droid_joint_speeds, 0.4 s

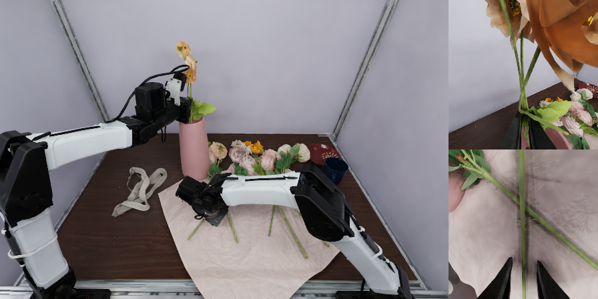R joints 66 137 110 -47 22 98, 272 49 21, 44 8 -89, -50 -80 -32, 34. L joints -30 105 86 12 -5 4, 505 123 326, 90 -42 -12, -43 -90 -9, 9. Camera -157 0 667, 77 0 -64, 0 -100 1

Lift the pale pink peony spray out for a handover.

[-0.01, -0.02, 0.01, -0.02, -0.02, -0.01, 1.00, 0.00, 0.00, 0.08, -0.08, 0.00, 0.00, 0.66]
